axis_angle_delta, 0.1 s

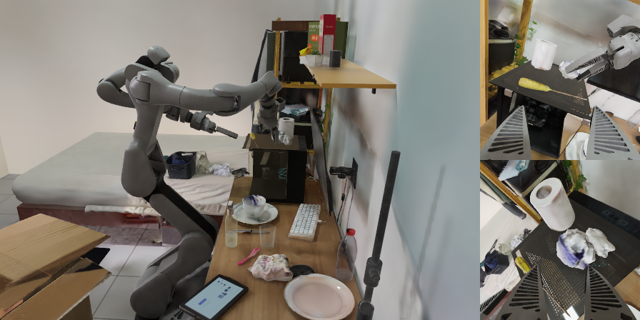R 473 235 344, 3 61 -79, 71 -57 -41, 87. L 300 261 327, 93 1 -37, 14 -93 33, 119. Camera 522 -1544 862, -10 93 -34, 99 11 0

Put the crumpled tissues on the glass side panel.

right position: 0.1 0.1 0.3; rotation: 0.83 -0.16 -0.54 0.3; gripper: 8.8
